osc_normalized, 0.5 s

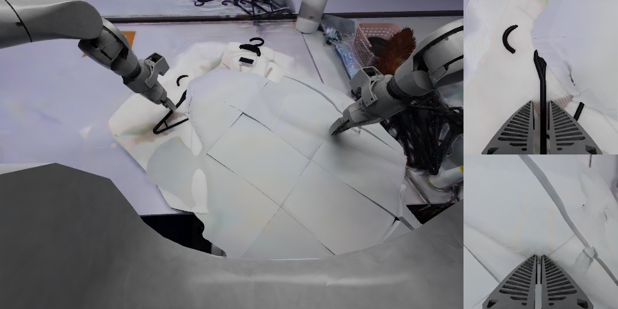R 279 -319 145, 26 5 -96, 21 -98 0, 7. L 433 279 105, 34 -11 -93, -53 -84 -10, 28. Base. Head 0 59. Camera -111 26 653, 51 1 -86, 0 -100 -1

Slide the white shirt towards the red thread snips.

[0.000, -0.002, -0.001, 0.000, 0.000, 0.000, 0.88, 0.009, -0.001, -0.043, -0.003, 0.001, -0.002, 0.52, 0.000, 0.000, 0.000, 0.000, 0.000]
